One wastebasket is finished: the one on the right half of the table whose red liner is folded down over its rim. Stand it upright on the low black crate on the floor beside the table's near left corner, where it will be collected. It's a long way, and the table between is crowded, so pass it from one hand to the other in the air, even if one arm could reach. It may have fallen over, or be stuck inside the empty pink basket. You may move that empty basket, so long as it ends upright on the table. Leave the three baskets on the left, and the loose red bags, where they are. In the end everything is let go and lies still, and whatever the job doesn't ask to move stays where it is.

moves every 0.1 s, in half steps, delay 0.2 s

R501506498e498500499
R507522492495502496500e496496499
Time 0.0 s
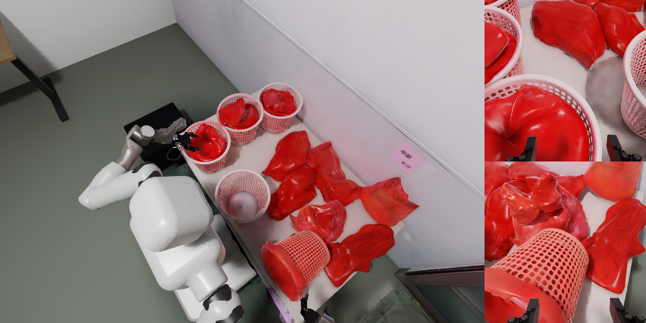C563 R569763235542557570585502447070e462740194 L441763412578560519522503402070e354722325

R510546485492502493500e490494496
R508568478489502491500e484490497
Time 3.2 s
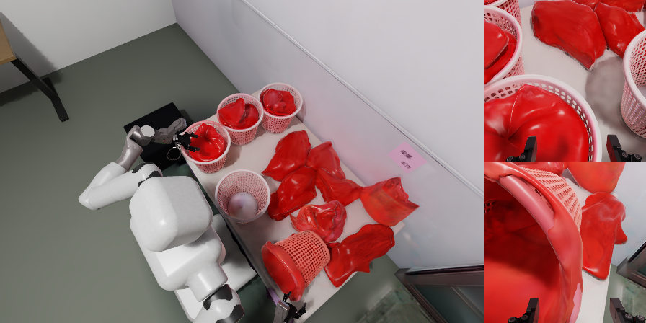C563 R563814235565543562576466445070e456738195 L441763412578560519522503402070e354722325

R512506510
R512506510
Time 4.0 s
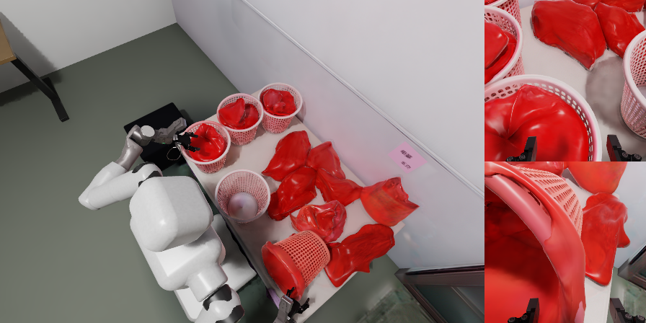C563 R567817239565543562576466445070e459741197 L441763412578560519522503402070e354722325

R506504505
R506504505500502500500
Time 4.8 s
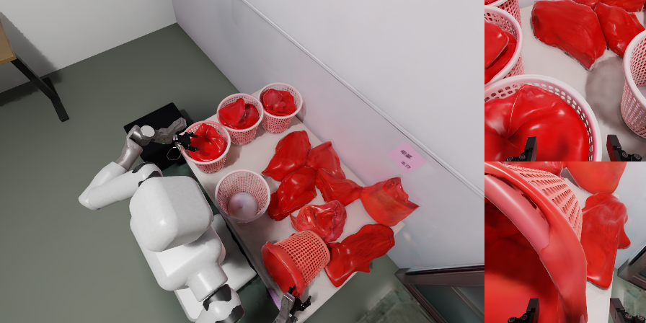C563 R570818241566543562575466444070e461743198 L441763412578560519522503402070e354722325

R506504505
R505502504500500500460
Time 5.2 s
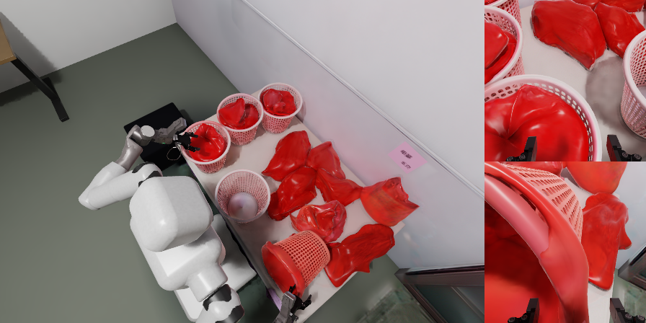C563 R571819242566543562575466444059e462743199 L441763412578560519522503402070e354722325

R500500500500500500460
R500500500500500500472
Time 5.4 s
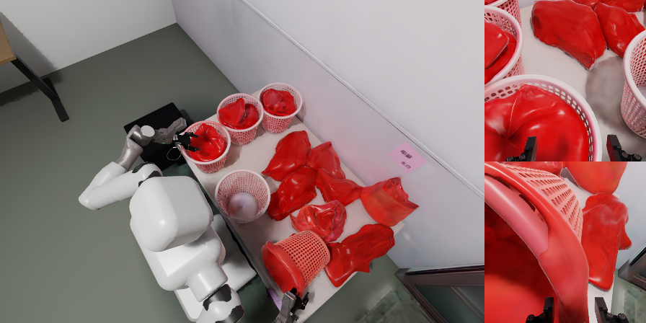C563 R571819242566543562575466444034e462744199 L441763412578560519522503402070e354722325

R500500500500500500488
R500498500500500500492
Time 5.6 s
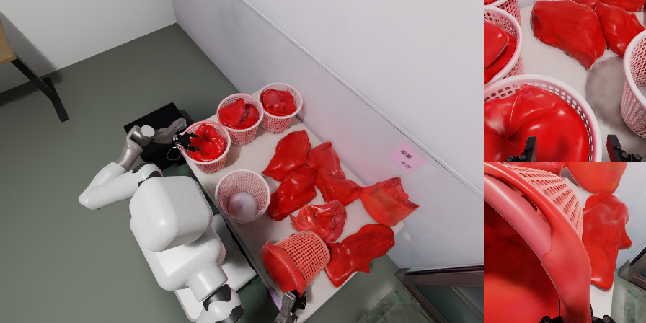C563 R571819242566543562575466444011e462744199 L441763412578560519522503402070e354722325

R500498500500500500492
R500500500500500500492
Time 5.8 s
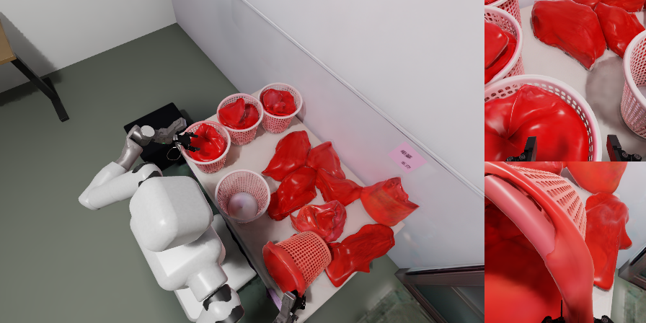C563 R571819242566543562575466444009e462744199 L441763412578560519522503402070e354722325

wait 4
R495488496
R492478493
R489472491
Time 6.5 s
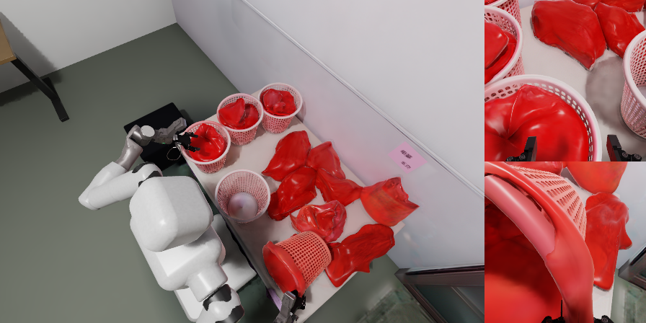C563 R570819242565544562576466444009e462743199 L441763412578560519522503402070e354722325

R488472492
R488472492
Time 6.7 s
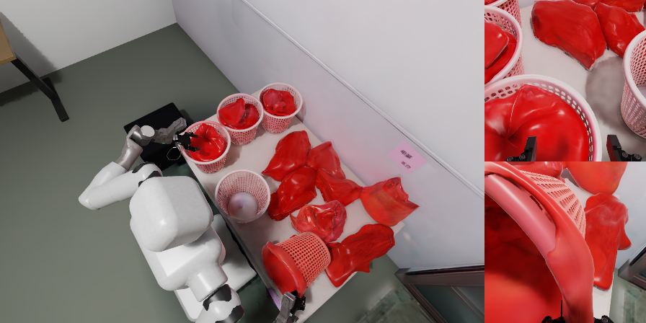C563 R570817241565543562576466444009e461742198 L441763412578560519522503402070e354722325

R489470491
R489470491
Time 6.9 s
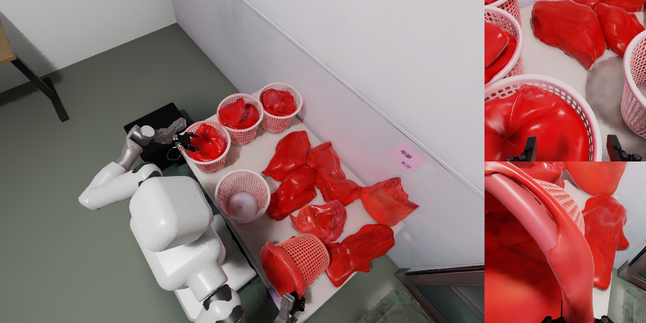C563 R568814241565544562576466444009e459740197 L441763412578560519522503402070e354722325

R489472491
R494482495
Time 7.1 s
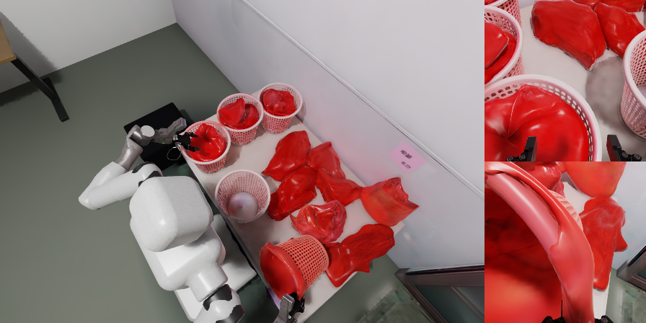C563 R567811240565544562576466444008e457739196 L441763412578560519522503402070e354722325

R497492497
R500496500
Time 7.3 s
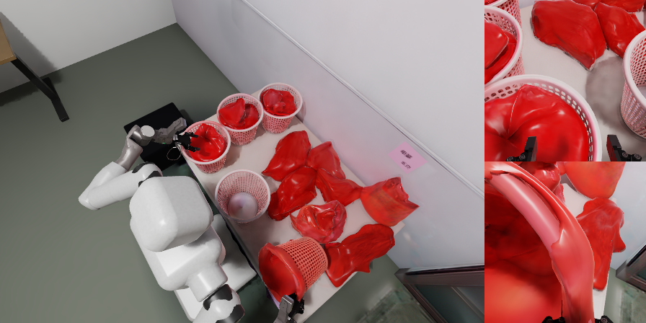C563 R566809239565544562576466444008e455737195 L441763412578560519522503402070e354722325

hold
hold
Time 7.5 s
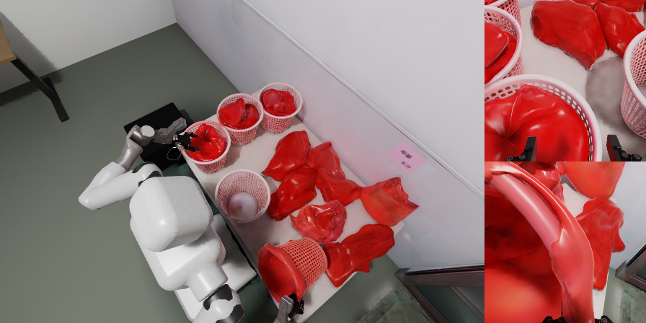C563 R566809239565544562576466444008e455737195 L441763412578560519522503402070e354722325

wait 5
R509482492500500494493e500498497
R534432473497496482493e502492489
